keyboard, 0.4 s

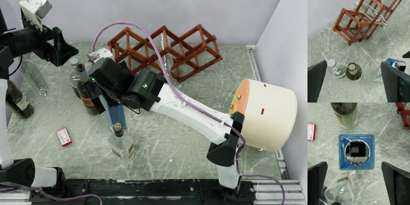R -113 655 420, -43 67 61, 80 -4 60, 86. L -238 512 501, 61 33 72, 77 -1 -64, 87. Camera 949, 3 86 51, 100 -3 0

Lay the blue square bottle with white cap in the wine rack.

R> a7 f30 w4
